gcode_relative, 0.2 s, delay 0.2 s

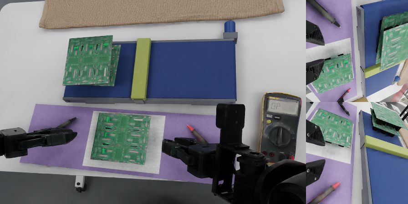R 308 -119 62, 40 63 -66, 22 -77 -60, 30. L 321 151 61, 33 -69 -65, -32 -73 61, 30. Camera 156 -200 752, 34 18 -92, 7 -98 -17

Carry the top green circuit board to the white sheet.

T1 G91 G1 X-1.6 Y-16.1 Z-0.9 A-5.3 B-2.9 C4.5 S31.6
T2 G91 G1 X2.3 Y15.0 Z-1.0 A4.8 B-3.9 C-5.3 S31.6
